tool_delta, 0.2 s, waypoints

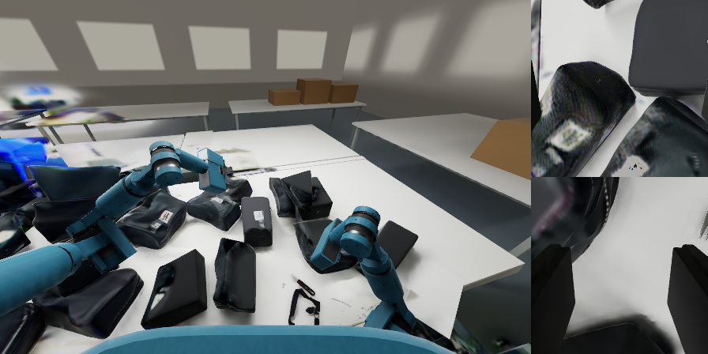R 185 579 360, -16 95 28, -57 15 -81, 34. L -140 398 572, 41 70 59, 19 56 -80, 61. Base. Camera 713, 0 56 83, 100 0 0

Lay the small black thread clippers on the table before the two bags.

R518540525492505513504 L481499485500498505509 B500500499
